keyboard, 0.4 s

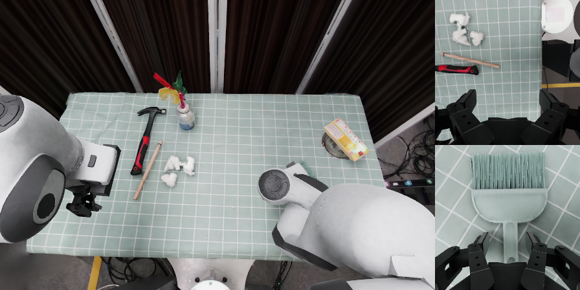R 225 869 195, 30 94 16, 48 0 -88, 51. L -264 595 143, 0 100 -2, -9 -3 -100, 85. Camera 896, 1 92 39, 100 -1 0

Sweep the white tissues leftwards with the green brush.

R> d1 r56 z34
